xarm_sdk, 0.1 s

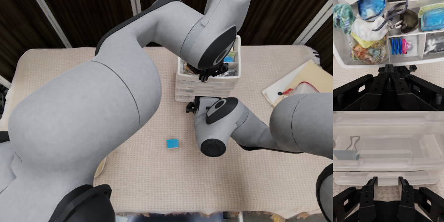R 584 -124 29, 72 -1 -70, -2 -100 0, 38. L 593 -102 227, -1 1 -100, -10 -100 -1, 1. Camera 231 0 855, 35 2 -94, 5 -100 -1
right.set_servo_cartesian([584.3, -124.4, 28.6, -179.8, -45.7, -1.4])
right.set_gripper_position(382)
left.set_servo_cartesian([593.0, -102.1, 226.8, -179.3, 0.8, -5.5])
left.set_gripper_position(13)

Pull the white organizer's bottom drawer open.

right.set_servo_cartesian([588.7, -120.8, 23.3, -179.8, -45.1, -0.6])
right.set_gripper_position(380)
left.set_servo_cartesian([598.1, -105.0, 197.4, -179.9, 0.1, -5.5])
left.set_gripper_position(4)
